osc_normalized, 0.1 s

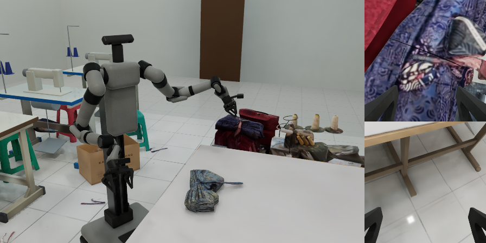R 486 -280 150, 76 -10 -64, 3 -98 18, 89. L 309 676 241, 43 31 -85, 59 -80 1, 60. Base. Camera 1609 -897 922, -71 61 -34, 65 76 0

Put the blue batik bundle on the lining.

[0.000, 0.000, 0.000, 0.000, 0.000, 0.000, -0.98, 0.001, 0.008, -0.019, -0.007, 0.022, -0.002, -0.36, 0.000, 0.000, 0.000]
